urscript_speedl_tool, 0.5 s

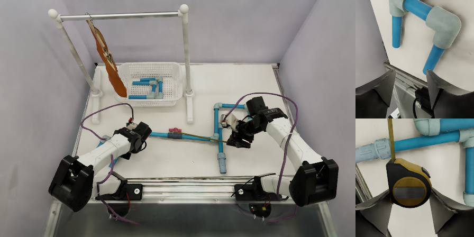R 270 851 371, -44 90 8, 21 2 98, 54. L -291 886 327, -61 72 33, 74 67 -10, 47. Camera 967, 0 87 49, 100 0 0

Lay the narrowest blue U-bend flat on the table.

speedl(in_tool([0.000, 0.000, 0.000, 0.00, 0.00, 0.00]), a=5) # right
rq_move(166) # right
speedl(in_tool([0.036, -0.021, 0.021, -0.12, -0.21, -0.62]), a=5) # left
rq_move(79) # left
